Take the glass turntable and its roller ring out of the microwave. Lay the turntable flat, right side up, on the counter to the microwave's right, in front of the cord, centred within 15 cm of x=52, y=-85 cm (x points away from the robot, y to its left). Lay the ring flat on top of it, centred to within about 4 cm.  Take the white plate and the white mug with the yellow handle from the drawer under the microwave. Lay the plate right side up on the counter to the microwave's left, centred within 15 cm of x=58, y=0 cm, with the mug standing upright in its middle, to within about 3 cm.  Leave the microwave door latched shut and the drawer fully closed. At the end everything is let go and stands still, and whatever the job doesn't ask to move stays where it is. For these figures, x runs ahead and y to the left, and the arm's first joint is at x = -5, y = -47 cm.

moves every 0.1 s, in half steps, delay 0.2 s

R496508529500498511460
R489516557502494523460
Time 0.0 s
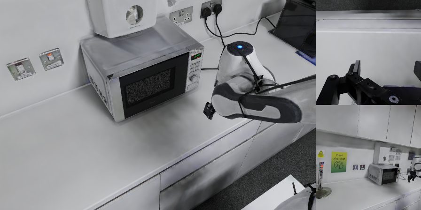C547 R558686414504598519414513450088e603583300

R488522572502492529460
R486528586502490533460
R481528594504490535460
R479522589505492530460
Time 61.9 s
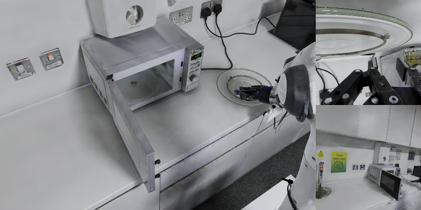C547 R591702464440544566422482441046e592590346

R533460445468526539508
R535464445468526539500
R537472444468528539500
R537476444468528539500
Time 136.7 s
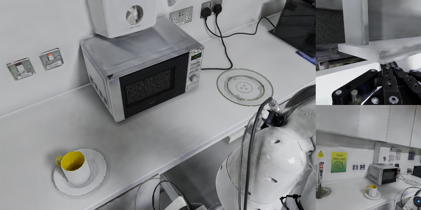C547 R537739332541578547570440538000e573586312

R473490584515488535500
R477488583515488535500
R477486583516486539500
R487484569514488533500
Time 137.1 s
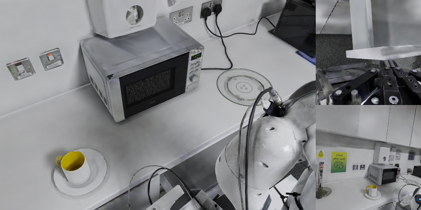C547 R528740345523580555578451539000e573586315

R482484574512490532500
R478482580512490534500
R482482573513490529500
R477484577509494524500
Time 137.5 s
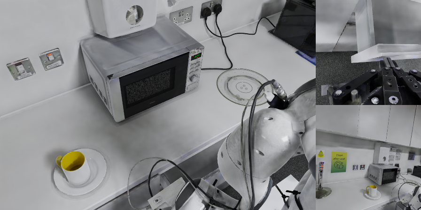C547 R523741354505580560583463542000e574586317

R472488576505494519500
R463490579502496516500
R458492583500496513500
R467494567501498508500
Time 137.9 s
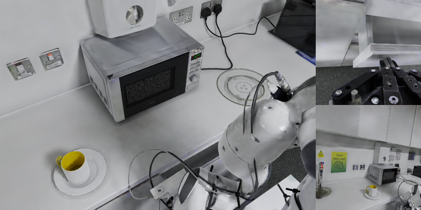C547 R518739364494578563585471544000e574586321

R471494560502498506500
R473496550
R484498533
R484498533
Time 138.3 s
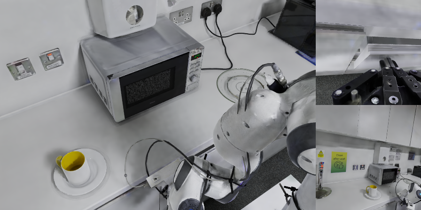C547 R513739373492577563586473544000e572588325

R486498531
R486496533
R491496527
R491496527
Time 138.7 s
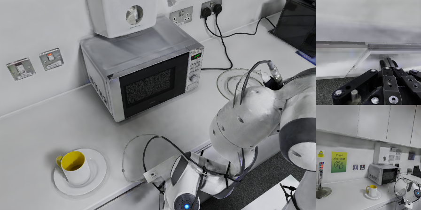C547 R511739376492577564586474543000e570589328

R492496524
R491494527
R486492533
R484488538
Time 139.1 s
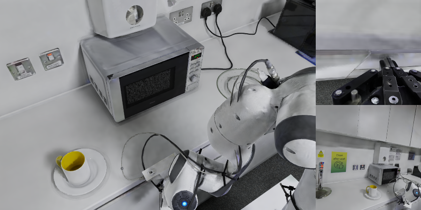C547 R510740377492577563587474543000e569589329

R485486540
R485484540
R485482540
R485482540
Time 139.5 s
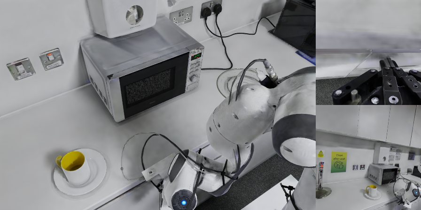C547 R510741377492578562586474544000e569590330

R485482540
R485482540
R485480540
R485480540
R485480540
R496482512
R510484486
R513484478
R525472457504496501540
R538462441504498501540
R547454436504500501540
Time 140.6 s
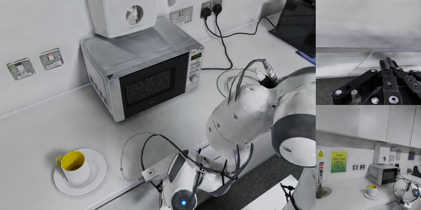C547 R509741376491578562586474545004e570589329

R558428432505500502540
R566406429507500502540
R560416448506498500540
R550434469506496500540
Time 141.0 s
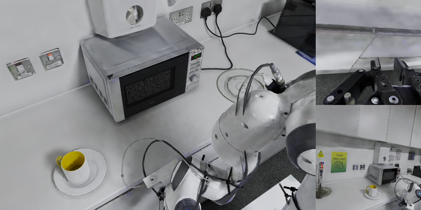C547 R512737367492579561586475544038e574587322

R544458486506496500540
R540480492503498497533
R533490492501498497525
R529494492501498496516
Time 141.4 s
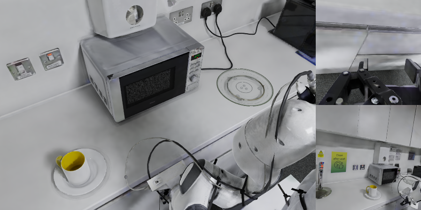C547 R515729364490577563587475544072e583584313

R523492494501498497508
R516490498
R509492501
R503494503
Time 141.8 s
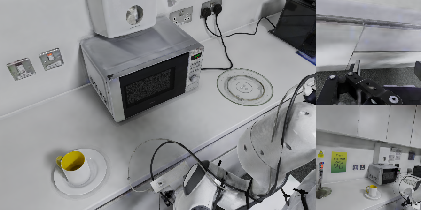C547 R518729362491577563586474544088e585583311

hold
hold
R498504501
R497506499
